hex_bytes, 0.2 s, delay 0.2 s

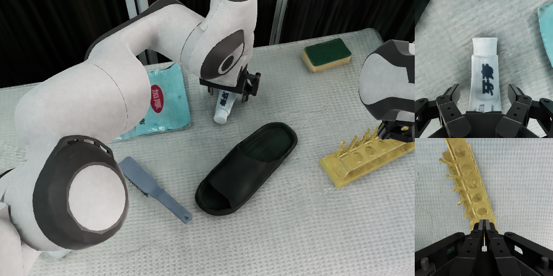R 335 676 397, 0 100 0, 14 0 -99, 2. L 51 828 589, 1 100 4, -96 0 28, 70. Camera 849, 0 87 49, 100 0 0

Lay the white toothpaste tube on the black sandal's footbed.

800800800800800800FEA7EB80B7FF7F67DD808DF6
